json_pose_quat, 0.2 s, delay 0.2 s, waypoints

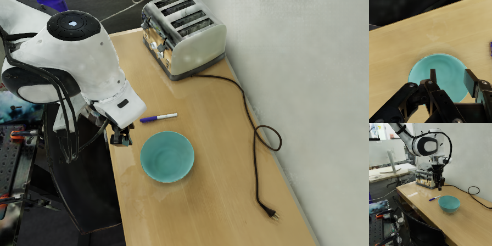R 540 15 213, 3 -5 -100, 8 100 -5, 44. Camera 667 -263 804, 3 45 -89, 100 -6 0
{"arm": {"position": [0.540, 0.015, 0.213], "rotation": [0.014, 0.040, 0.999, -0.026], "gripper": 0.044}}

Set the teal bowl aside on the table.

{"arm": {"position": [0.623, 0.084, 0.140], "rotation": [0.002, 0.006, 0.997, -0.080], "gripper": 0.045}}
